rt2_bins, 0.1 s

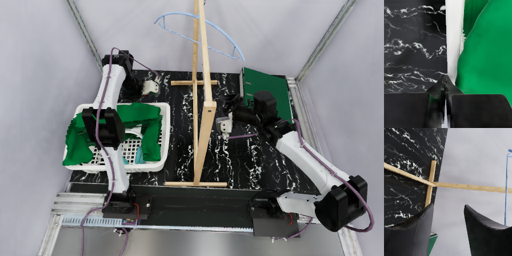R 344 -63 282, 47 82 -33, 35 17 92, 46. L 432 309 163, 11 -25 -96, -99 -6 -9, 0. Camera -135 45 918, 50 0 -87, 3 -100 2

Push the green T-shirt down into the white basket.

0 128 128 128 128 128 128 120 128 128 128 128 128 128 255
